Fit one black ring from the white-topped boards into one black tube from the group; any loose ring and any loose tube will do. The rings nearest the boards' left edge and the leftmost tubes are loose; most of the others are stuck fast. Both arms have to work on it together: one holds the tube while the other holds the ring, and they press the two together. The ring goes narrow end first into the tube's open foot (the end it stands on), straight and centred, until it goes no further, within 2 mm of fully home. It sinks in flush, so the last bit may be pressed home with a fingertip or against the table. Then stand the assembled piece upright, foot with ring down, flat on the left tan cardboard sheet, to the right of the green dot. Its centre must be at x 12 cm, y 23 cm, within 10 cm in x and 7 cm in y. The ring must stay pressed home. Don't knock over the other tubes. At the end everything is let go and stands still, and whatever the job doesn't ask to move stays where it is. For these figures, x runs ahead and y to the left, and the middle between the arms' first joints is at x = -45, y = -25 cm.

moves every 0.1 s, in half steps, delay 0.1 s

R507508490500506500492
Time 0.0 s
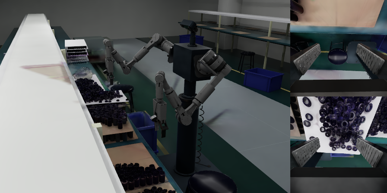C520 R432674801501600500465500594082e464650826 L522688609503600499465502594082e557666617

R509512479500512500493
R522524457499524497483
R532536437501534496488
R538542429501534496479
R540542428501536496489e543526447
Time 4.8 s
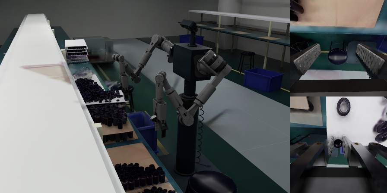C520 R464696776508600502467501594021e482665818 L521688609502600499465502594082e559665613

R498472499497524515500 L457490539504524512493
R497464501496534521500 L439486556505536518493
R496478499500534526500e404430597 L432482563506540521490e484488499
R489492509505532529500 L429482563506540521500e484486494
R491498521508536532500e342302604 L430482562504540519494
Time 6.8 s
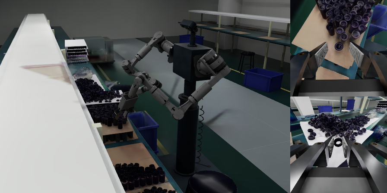C520 R457690784415533542544500590021e472642793 L462684663465584542577500564054e547659619

R503518502510498521500
R503514499507500512500
R501506498504500505500
hold
hold
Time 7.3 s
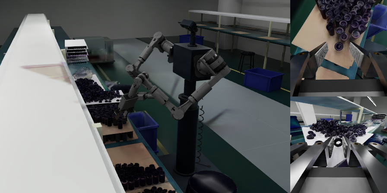C520 R457693784411517543543500590021e480647789 L462684663465584542577500564054e547659619

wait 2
R500502500 L498512503500500500491
R500506500 L496522507500500500491
R500508500 L496530507500500500488
R500510500 L497536505
R500508500 L501538503
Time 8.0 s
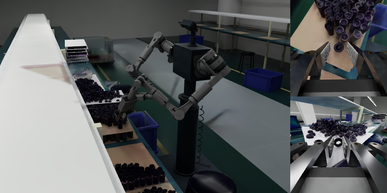C520 R457694784411517543543500590021e480648789 L461690665465584542577500564039e549661620

R500506500 L503536499
L501526498
L501520498
R500502500500500500514 L500510500
R500502500500500500509
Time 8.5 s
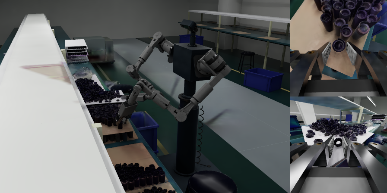C520 R457695784411517543543499590022e481648789 L461696664465584542577500564039e551663621

R500500500500500500518 L500500500500500500482e501496488
R502498501500500500512 L500500500500500500482e502496487
R500496500497500493509 L502502497500500500489
R500496500494500487500 L500500500500500500495
R500492500488500475500 L500490500500500500495
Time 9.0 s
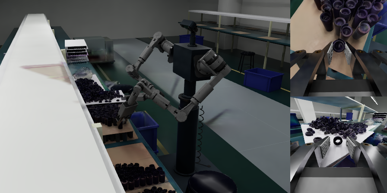C520 R458695784412522542543499590041e477646792 L461696665465584542577500564026e551663620

R500490500481500463500 L501480498500500500495
R494490501479502460500 L499464497500500500505
R491494503480502458500 L499450497
R491496503480500458500 L499446497
R491498506479500460500 L499448497
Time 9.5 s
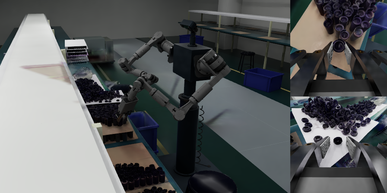C520 R458694784430562535543499590041e464637806 L461687664466584542577500563026e548660619

R491498506479502460500 L498460499
R490498508480502458500 L498470499
R490496508479502460500 L500486500
R490496508479502460500
R489498509482502459500e476444612
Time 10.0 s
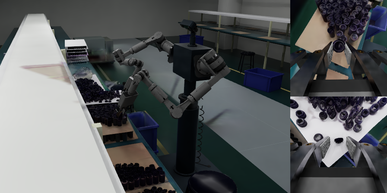C520 R457695784462591518542500591041e453627831 L461680663465584542577500563026e545657618

R488498511482502459500e486444608
R486496510480502461500
R489498509482504462500
R493500510489504473500
R494500508493502486500
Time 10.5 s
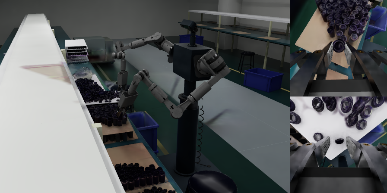C520 R455694785497600502544500590041e451618854 L461680663465584542577500563026e545656618

R498500503497500493500
R497500505
hold
hold
R499504502500494500500 L501498498507496497500
R497510501500490500500 L501498498513490494500
